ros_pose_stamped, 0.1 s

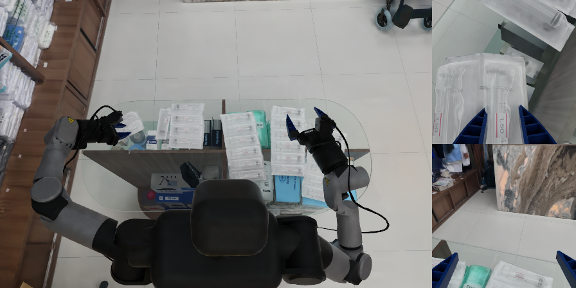R 436 -317 212, 92 26 -28, 27 -96 -2, 102. L 457 371 44, 31 -53 -79, -87 -50 0, 29. Camera 14 -9 1178, 31 0 -95, -2 -100 -1
right_pose: {position: {x: 0.4360, y: -0.3167, z: 0.2116}, orientation: {x: -0.794, y: -0.101, z: -0.593, w: 0.091}}
right_gripper: {position: 0.1022}
left_pose: {position: {x: 0.4567, y: 0.3715, z: 0.0440}, orientation: {x: 0.818, y: -0.474, z: 0.283, w: 0.162}}
left_gripper: {position: 0.0292}

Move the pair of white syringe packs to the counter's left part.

left_pose: {position: {x: 0.4577, y: 0.3734, z: 0.0343}, orientation: {x: 0.819, y: -0.472, z: 0.282, w: 0.164}}
left_gripper: {position: 0.0227}
